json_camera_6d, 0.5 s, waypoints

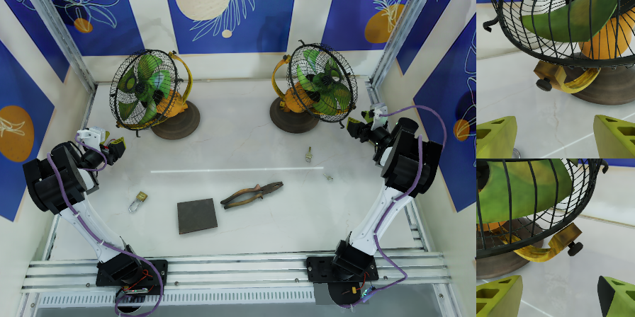R 414 -144 1081, -43 -66 62, 90 -38 22, 53. L -420 -73 1055, 40 -68 62, 92 33 -23, 54. Camera 962, -2 -51 -86
{"right": {"position": [0.414, -0.144, 1.081], "rotation": [-0.088, -0.650, -0.755, 0.897, -0.381, 0.223], "gripper": 0.053}, "left": {"position": [-0.420, -0.073, 1.055], "rotation": [0.049, -0.655, -0.754, 0.917, 0.329, -0.227], "gripper": 0.054}}

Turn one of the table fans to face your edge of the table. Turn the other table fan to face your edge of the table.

{"right": {"position": [0.401, -0.179, 1.107], "rotation": [-0.106, -0.630, -0.769, 0.832, -0.479, 0.278], "gripper": 0.055}, "left": {"position": [-0.405, -0.119, 1.085], "rotation": [0.079, -0.631, -0.772, 0.854, 0.443, -0.275], "gripper": 0.055}}
